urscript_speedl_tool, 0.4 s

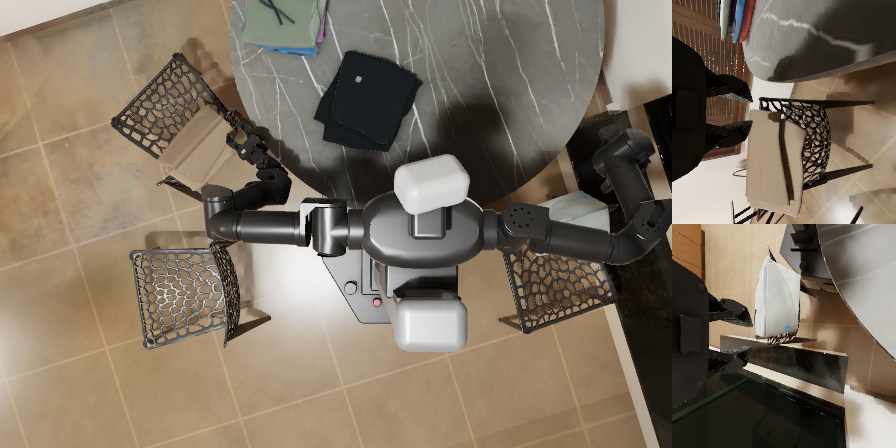R 840 1885 79, 21 92 -34, 91 -6 40, 37. L -383 1972 281, -57 63 53, -68 0 -73, 35. Camera 2004, -2 100 -2, 100 2 0

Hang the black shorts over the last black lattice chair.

speedl(in_tool([0.000, 0.000, 0.000, 0.00, 0.00, 0.00]), a=5) # right
rq_move(151) # right
speedl(in_tool([-0.090, -0.001, -0.126, 0.00, 0.00, 0.00]), a=5) # left
rq_move(152) # left
